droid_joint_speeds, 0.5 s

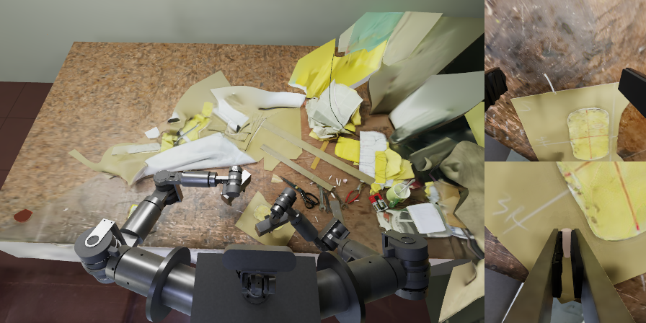R joints 127 -95 -124 -90 14 129 28, 250 -97 44, 1 0 -100, 47 -88 0, 7. L joints 20 87 -5 -81 -70 98 -144, 401 79 97, 0 0 -100, 76 -65 0, 96. Camera -116 38 1419, 48 1 -88, 3 -100 0

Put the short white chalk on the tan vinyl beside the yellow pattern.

[-0.04, 0.00, -0.02, -0.03, -0.01, -0.01, -0.01, 1.00, 0.00, 0.00, 0.00, 0.00, 0.00, 0.00, 0.00, 0.00]
